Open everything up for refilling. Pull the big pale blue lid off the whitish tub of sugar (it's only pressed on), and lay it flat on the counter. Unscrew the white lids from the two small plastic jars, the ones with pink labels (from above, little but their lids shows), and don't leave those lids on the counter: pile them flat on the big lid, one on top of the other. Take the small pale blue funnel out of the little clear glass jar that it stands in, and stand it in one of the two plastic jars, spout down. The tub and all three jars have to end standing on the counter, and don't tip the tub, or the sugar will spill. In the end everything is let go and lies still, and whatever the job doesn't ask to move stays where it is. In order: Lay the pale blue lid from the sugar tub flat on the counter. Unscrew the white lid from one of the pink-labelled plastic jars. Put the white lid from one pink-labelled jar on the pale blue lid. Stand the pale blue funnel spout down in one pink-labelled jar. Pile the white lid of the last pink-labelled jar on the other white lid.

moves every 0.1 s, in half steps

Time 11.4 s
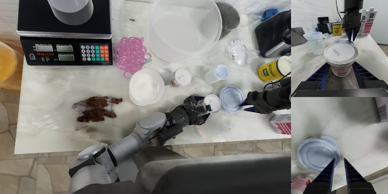C576 R657676273500600499579499439031e675555236 L609670274591517537538500408067e492627219

R500480500
R494454504502506500500
R484436505502512500500
R468436506502526500517
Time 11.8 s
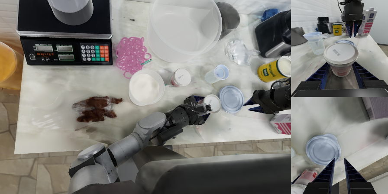C576 R655666272500600499574499432035e675548234 L609670274591517537538500408067e492627219

R452444506502540500517
R436440505502550502526
R428436504502556502519
R420444504502558500524
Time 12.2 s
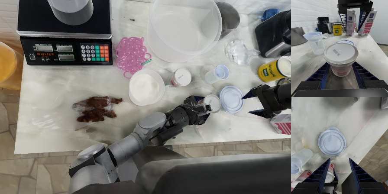C576 R642654273500600499539499408068e674543233 L609670274591517537538500408067e492627219

R412454503502558500516
R402470503502558502519
R398482503502558500512
R402490503502552500513
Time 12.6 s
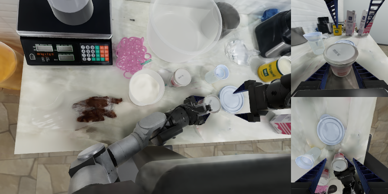C576 R622649273501600499493499400091e673548238 L609670274591517537538500408067e492627219

R406496503502546502508
R424498502502536502509
R440498503502528502506e484558535
R462498504502520500500e489546523
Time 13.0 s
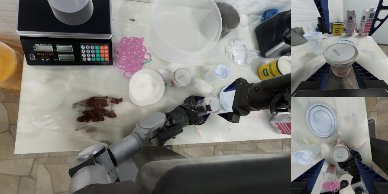C576 R608649273500600500467500406101e670559247 L609670274591517537538500408067e492627219

R476500501500512500500
R488498501
R496498502
hold
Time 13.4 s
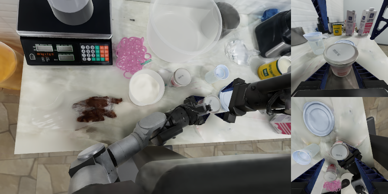C576 R606649273500600500463500407101e669562249 L609670274591517537538500408067e492627219

hold
R498508502
R498516502
R496530498
R496540498
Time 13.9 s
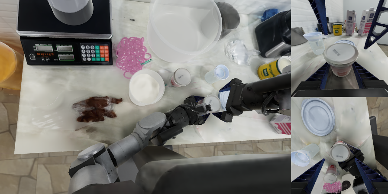C576 R605653274500600501463501407101e669565250 L609670274591517537538500408067e492627219

R498540496
R500534496
R500526498
R500520498
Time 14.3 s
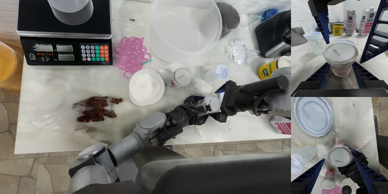C576 R605659274500600500463501407101e668569250 L609670274591517537538500408067e492627219

R500510498500500500460
R500504498500500500460
R498502498500500502460
R498502498500500502460
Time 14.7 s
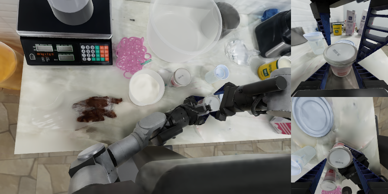C576 R605660274500600501463501407088e668569249 L609670274591517537538500408067e492627219

R500500498500500500460
R500498498
R500496498
R500496500500494500490
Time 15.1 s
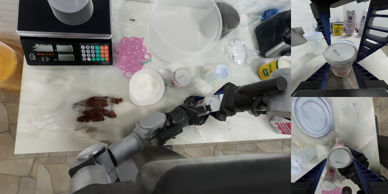C576 R605660274500600501464501407088e668569249 L609670274591517537538500407067e492627219

R498496500500486500490
R498498500500472500490
R498498500500460500490
R498498500500444502490
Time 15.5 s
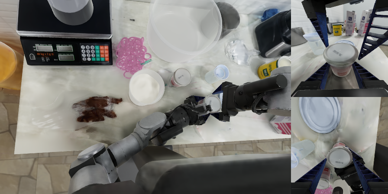C576 R605659274500600501483501402088e668569250 L609670274591517537538500407067e492627219

R498498500500432502490
R498498500500430500490e496506506
R498498500500428500490e494510508
R498498500500428500490
